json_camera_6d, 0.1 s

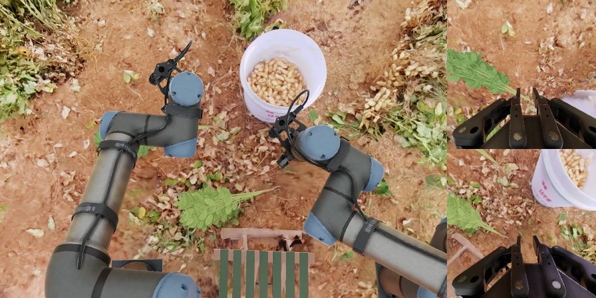R 201 5 1043, -2 6 100, 73 -68 6, 26. L -134 -152 1069, -18 -6 98, 74 -67 9, 26. Camera 1304, 1 -14 -99
{"right": {"position": [0.201, 0.005, 1.043], "rotation": [-0.686, -0.726, 0.032, 0.727, -0.684, 0.057], "gripper": 0.026}, "left": {"position": [-0.134, -0.152, 1.069], "rotation": [-0.650, -0.742, -0.164, 0.739, -0.667, 0.091], "gripper": 0.026}}

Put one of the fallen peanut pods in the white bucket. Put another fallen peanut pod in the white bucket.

{"right": {"position": [0.175, -0.007, 1.094], "rotation": [-0.873, -0.481, 0.081, 0.487, -0.869, 0.093], "gripper": 0.026}, "left": {"position": [-0.111, -0.196, 1.127], "rotation": [-0.817, -0.522, -0.246, 0.518, -0.851, 0.084], "gripper": 0.026}}
